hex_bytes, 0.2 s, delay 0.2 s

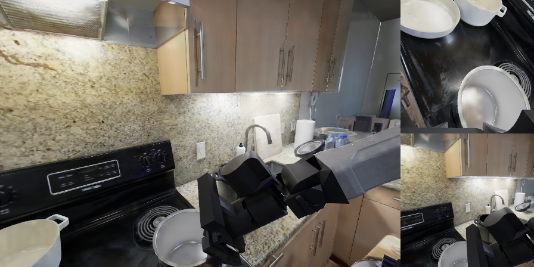R 11 332 291, -76 63 16, -6 -32 95, 52. Camera 515, -1 24 97, 100 3 0

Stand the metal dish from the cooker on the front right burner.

8008008008008008004D0
